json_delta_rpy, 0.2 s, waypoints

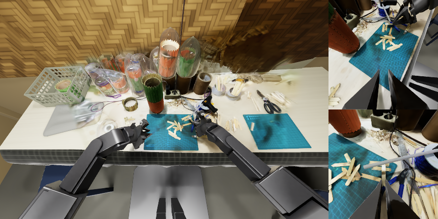R 474 -157 30, 65 36 -67, 49 -87 0, 8. L 393 104 95, 37 -63 -69, -86 -51 0, 20. Base. Camera 221 26 614, 51 0 -86, -1 -100 0

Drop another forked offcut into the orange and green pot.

{"right": {"position": {"x": -22.5, "y": -10.3, "z": 10.1}, "rotation": {"roll": -0.1, "pitch": 0.0, "yaw": 0.1}, "grip": 0.00}, "left": {"position": {"x": 0.1, "y": -0.1, "z": 0.0}, "grip": 0.21}, "base": {"forward": -0.1, "left": 0.0, "turn_left": 0.0}}
